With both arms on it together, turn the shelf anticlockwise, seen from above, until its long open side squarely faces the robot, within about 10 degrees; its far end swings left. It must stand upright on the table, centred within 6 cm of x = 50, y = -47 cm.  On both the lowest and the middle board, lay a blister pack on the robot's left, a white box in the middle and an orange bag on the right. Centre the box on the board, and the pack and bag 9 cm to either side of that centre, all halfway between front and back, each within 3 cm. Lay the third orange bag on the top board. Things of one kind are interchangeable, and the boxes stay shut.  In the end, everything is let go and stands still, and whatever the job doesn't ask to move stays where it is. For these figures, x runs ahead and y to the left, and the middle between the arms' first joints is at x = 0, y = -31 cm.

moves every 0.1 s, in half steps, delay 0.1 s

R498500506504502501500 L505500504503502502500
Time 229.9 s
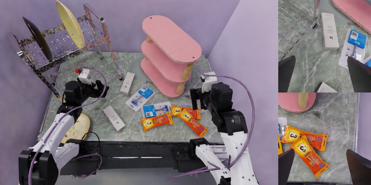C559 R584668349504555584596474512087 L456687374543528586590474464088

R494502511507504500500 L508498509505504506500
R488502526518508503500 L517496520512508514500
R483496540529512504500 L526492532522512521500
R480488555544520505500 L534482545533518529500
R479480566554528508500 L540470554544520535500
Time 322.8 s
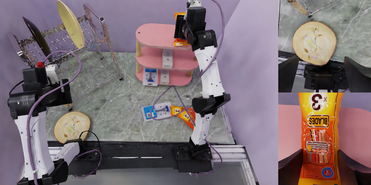C559 R561633424503538593600499498055 L421659336488578561598501518077

R514494501510506503500
R513506502509506502500
R512504501507506500500
R510512500504506501500
R511514498503506500500
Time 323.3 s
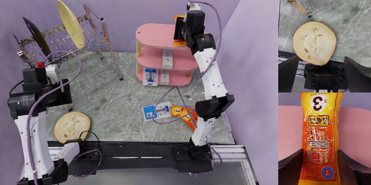C559 R561636426503535594600500497055 L421659336488578561598501518077

R512514497
R513508492
R513514492
R513520492497506498500
R513526492496506499500
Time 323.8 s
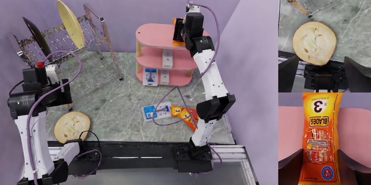C559 R561638426503533595600500497055 L421659336488578561598501518077

R513528492494506498500
R513530489494506498500
R513530489492506497500
R513530489491506496500
R513530489491504496500
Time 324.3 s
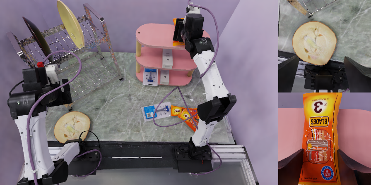C559 R561638427503530595600502497055 L421659336488578561598501518077

R513530489491504496500
R513530489491504496500
R513530489488504496500
R513528489488504496500
R512528491488504496500
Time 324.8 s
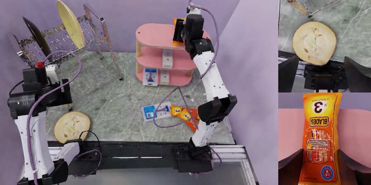C559 R561638427503529596600502496055 L421659336488578561598501518077

R510528493488504496500
R509528492488502496500
R506526495488502496500
R505526496491500496500
R502522497491500496500
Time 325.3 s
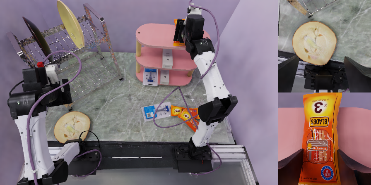C559 R562638426504530595600502495055 L421659336488578561598501518077

R502522497491500496500
R501522498492500497500
R500520500492500497500
R500520500492500497500
R500520500492500497500
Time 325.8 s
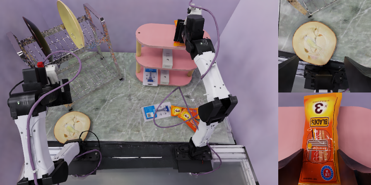C559 R563638426505531595600502494055 L421659336488578561598501518077

R500518500494498498500
R497518500494498498500
R497516500494498498500
R497516500494498498500
R497516500494498498500
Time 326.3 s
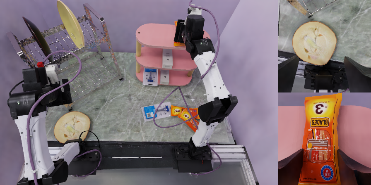C559 R563639425505531595600501494055 L421659336488578561598501518077

R497516500494498498500
R497516500494498498500
R496516502494498498500
R496516502
R496514502
R496514502
R496514502
R496514502
R496514502
R496514502497498498527
R496514502497498498527
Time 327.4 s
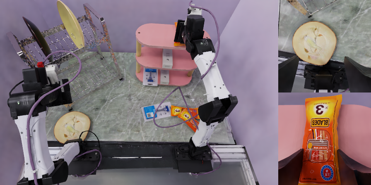C559 R563639425506532595600501493058 L421659336488578561598501518077

R494512505497498498520
R486496509504496501500
R500500500500500500500
hold
hold
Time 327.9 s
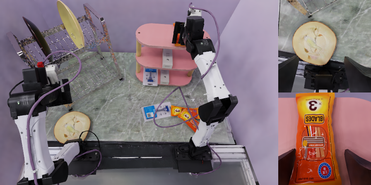C559 R565642424508536593600499492081 L421659336488578561598501518077

hold
R497496500
R496490499
R493476500
R490460500
R487448501
R485436497509498502500
R485434474512498504500
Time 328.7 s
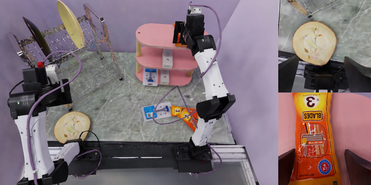C559 R565641423509543590600496491081 L421659336488578561598501518077

R482430454518498506500
R478436432520496507500
R476440411518492506500
R475442409518490506500
R478456422514486505500
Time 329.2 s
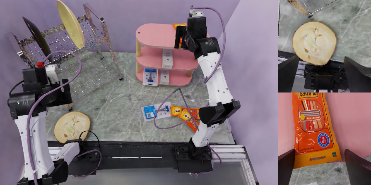C559 R567641410511548587599493491081 L421659336488578561598501518077

R484468431510482503500
R485462442514480505500
R486458448517476507500
R489456454517474510500
R491464461516474509500
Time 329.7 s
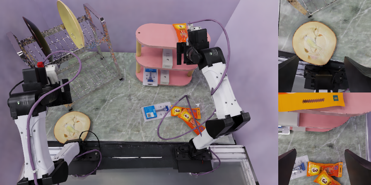C559 R569652392509563577599485500081 L421659336488578561598501518077

R493476470513474509500
R492488474511472508500
R492494477511472508500
R484470498522476511500
R483468503522476511500
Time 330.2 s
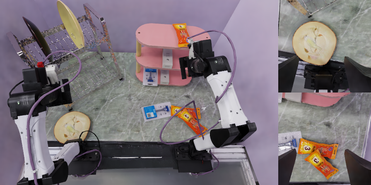C559 R573663378504577564598484514081 L421659336488578561598501518077

R485474504522476511500
R492492494516474509500
R488480506520480510500
R487480508521478508500
R486486509521476508500
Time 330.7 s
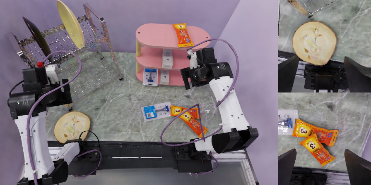C559 R577672368500585553596485525081 L421659336488578561598501518077

R493504500515476506500
R491490513521480508500
R491492516521478508500
R492498514521478508500
R498512506515476506500
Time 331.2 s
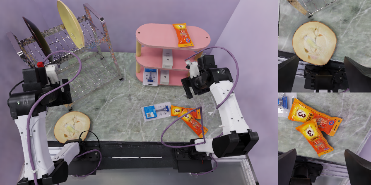C559 R580681359497592540593487536081 L421659336488578561598501518077

R491500518520480507500
R492502521521478505500
R495510521521478505500
R501524508515476503500
R498508523521482505500
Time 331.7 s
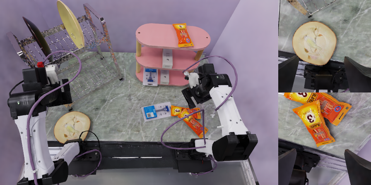C559 R583691349496597526588492546081 L421659336488578561598501518077

R498512526521480505500
R499520524518478506500
R505534514514478505500
R500520527519482504500
R502524531519480504500
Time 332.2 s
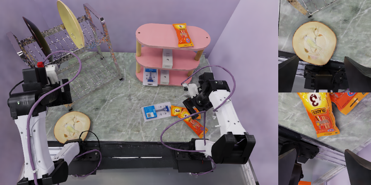C559 R587701339495599510583498555081 L421659336488578561598501518077

R505530531519480504500
R511542523516480502500
R507532535520482503500
R506526546526482502500
R507522555532486501500
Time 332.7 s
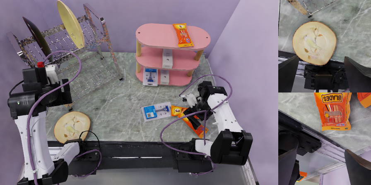C559 R589710330494600495577508563081 L421659336488578561598501518077

R507526555530488500500
R507522558530490500500
R507516565533492499500
R506512566534494500500
R503508570534496500500
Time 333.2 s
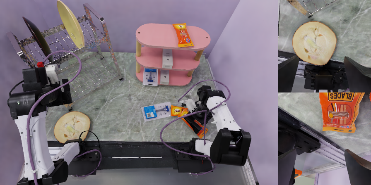C559 R591715326495599489573511567081 L421659336488578561598501518077

R503508570534496500500
R503510570534496500500
R503512567533496499500
R504512565532496501500
R503508570533496499500
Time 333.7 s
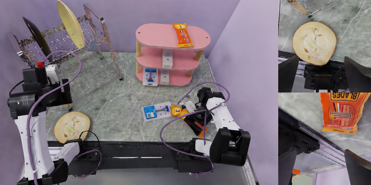C559 R592717324495599487571512569081 L421659336488578561598501518077

R501504573534498500500
R500502574534498500500
R498500573534500500500
R498500573534500500500
R498500573534500500500
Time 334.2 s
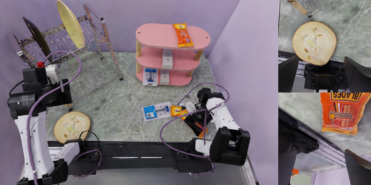C559 R592718324496599487570512570081 L421659336488578561598501518077

R498500570533500502500
R498498563532502501500
R500496554526502502500
R500496544522502501500
R500496534514500501500
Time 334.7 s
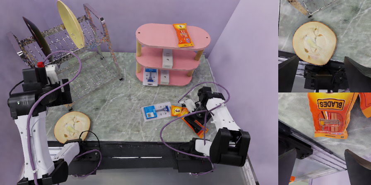C559 R592719329496600496570506571081 L421659336488578561598501518077

R499496524510500500500
R499496514507500500500
R499498504
hold
hold
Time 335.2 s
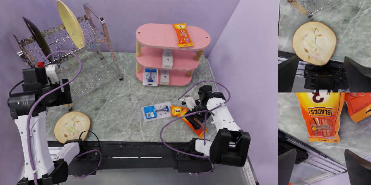C559 R592718333496600502570502571081 L421659336488578561598501518077

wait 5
R501510498
R501518498
R500536500498498499500
R501550498
R502554494494496501500
R501552496496496499500
R501546498
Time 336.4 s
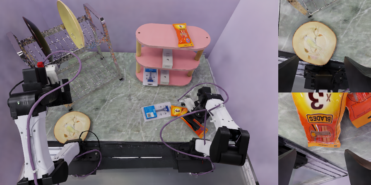C559 R592722333496600502570502571081 L421659336488578561598501518077

R501542498
R502540497496496499500
R502536497496496499500
R502532494496494499500
R502530491496494499500
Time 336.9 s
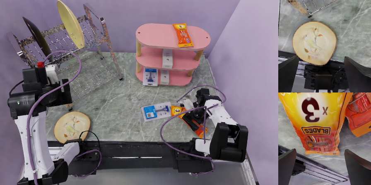C559 R592727334496600503570501571081 L421659336488578561598501518077

R502532491496494499500
R500530490494496498500
R501526488493496500500
R501520488496496499500
R501518488496496499500
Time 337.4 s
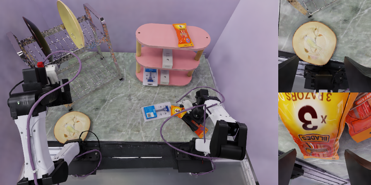C559 R592730335496600503570501572081 L421659336488578561598501518077

R501516486496496499500
R501516486494496498500
R499512487494496498500
R500508493
R500504497
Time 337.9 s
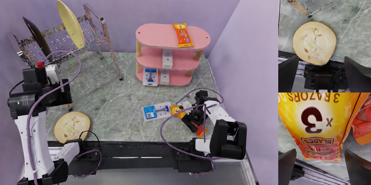C559 R592731334495600501569502572081 L421659336488578561598501518077

hold
hold
hold
hold
hold
R501500498500502500460
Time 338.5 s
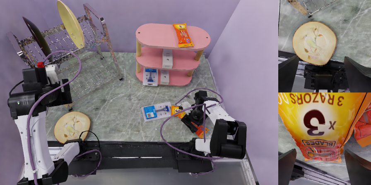C559 R592732333496600500568502573081 L421659336488578561598501518077

R501500498499502502460
R501500498499502502470
R500500500499500502486
R500498500502500501486
R500498500502500501486
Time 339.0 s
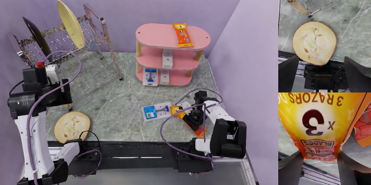C559 R592732333496600500568503573055 L421659336488578561598501518077

R502492501
R502486501
R502468504502504501490
R506450509503506500490
R515434526503516500490
R524426542504526501490
R536436556502538501490
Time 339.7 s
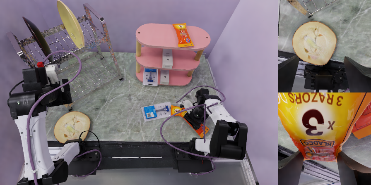C559 R593727335496600501570502572055 L421659336488578561598501518077

R542450561499548502490
R530470544498540503490
R530476550500542503490
R534478555500544503490
R531480555500540503490
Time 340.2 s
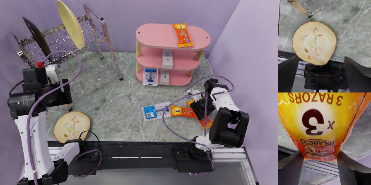C559 R601720345496600500584503555055 L421659336488578561598501518077

R537484564503544502490
R537486567503546502490
R532484561505540504490
R536486569505544504490
R535486570503546502490
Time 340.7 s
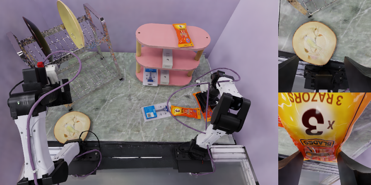C559 R609720356496600500594504533055 L421659336488578561598501518077

R528484563503540502490
R528486570503544502490
R523486569502546501490
R520484564502540501490
R517490572503540500490
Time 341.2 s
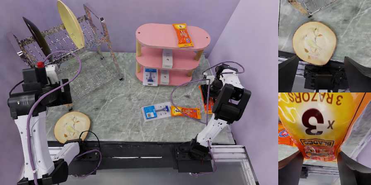C559 R616719369496600502599504512055 L421659336488578561598501518077

R512494571501540498490
R508492563501536498490
R505500571500536497490
R499502572500538497490
R499500562501530496490
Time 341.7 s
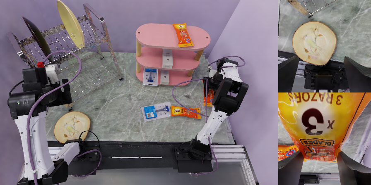C559 R619721381496600502600504492055 L421659336488578561598501518077

R495510554501528496490
R492514541499524494490
R496508536502520494490
R496516529502514494490
R497518520504510495490
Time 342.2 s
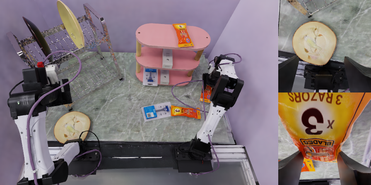C559 R619725389498600501598503479055 L421659336488578561598501518077

R500518520504508495490
R500516517504506495490
R499520512502504497490
R498520509
R497522508
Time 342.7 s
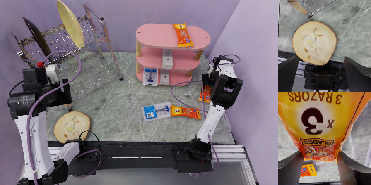C559 R619728390498600502597502477054 L421659336488578561598501518077

R497524508
R498522509
R498522509
R498516509
R497512508
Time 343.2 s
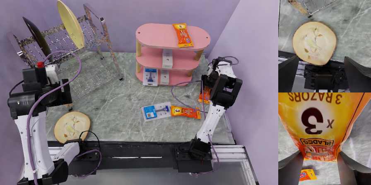C559 R619731390498600502597502477054 L421659336488578561598501518077

R497508508
R498506506
R496504505
R496504505
R496504505
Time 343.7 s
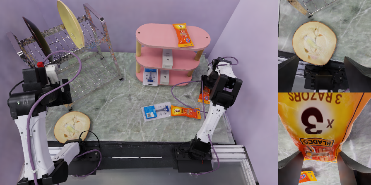C559 R619732391499600502597502477054 L421659336488578561598501518077

R496504505
R498504503
hold
hold
hold
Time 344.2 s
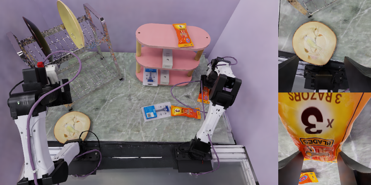C559 R619732391499600503597501476054 L421659336488578561598501518077

hold
R501502498498500499533
R501502498498500499533
R501502498498500499528
hold
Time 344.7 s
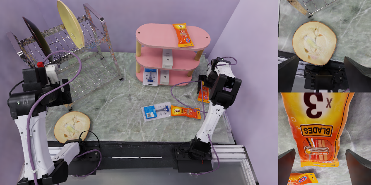C559 R619733391500600502597501476085 L421659336488578561598501518077

R498496499
R498494499
R498494499
R498492499503500500500
R498488499506500499500
R498484499515502496500
R501474506526504492500
R503462512542504486500
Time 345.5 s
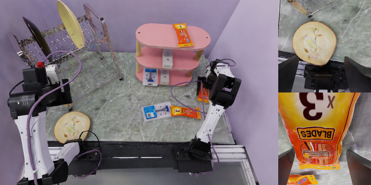C559 R618735389500600501597500476086 L421659336488578561598501518077

R506456522555506483500
R507458530563506479500
R512460541568506478500
R514462548572506476500
R516460552572506476500
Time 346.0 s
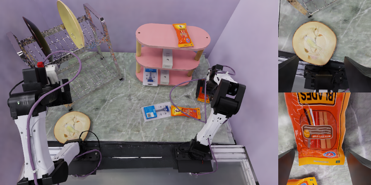C559 R616734384508597522596499473086 L421659336488578561598501518077

R518452553575506476500
R518442556576506474500
R517434555576506474500
R518426553576506474500
R518424556576506474500
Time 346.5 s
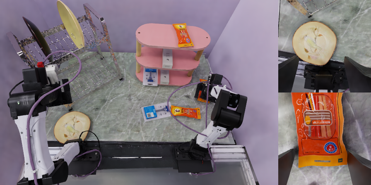C559 R615733383519584550595498469086 L421659336488578561598501518077

R518426553577508473500
R518430550577508473500
R517432547577508473500
R519428549579508474500
R519422549579508474500
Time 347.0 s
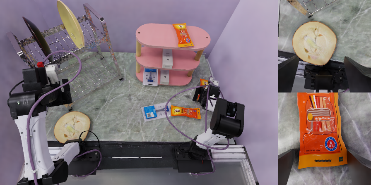C559 R615732382529562572594497465086 L421659336488578561598501518077

R517436545572506476500
R516450542565506479500
R516458539553504482500
R513466532541504485500
R511472523528502489500
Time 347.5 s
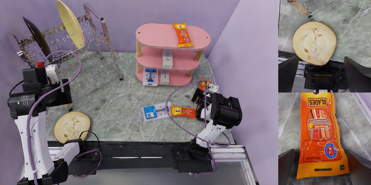C559 R615732385536537586592499461086 L421659336488578561598501518077

R510480517522502491500
R509484512516500492500
R507490510512500494500
R505496506509500494500
R504500505508500496500
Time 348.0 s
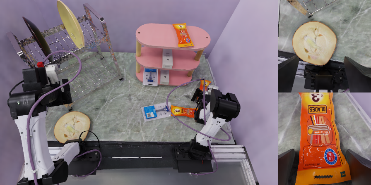C559 R616731387538528588592500461086 L421659336488578561598501518077

R504498505505500496500
hold
hold
hold
R500500500501500498468
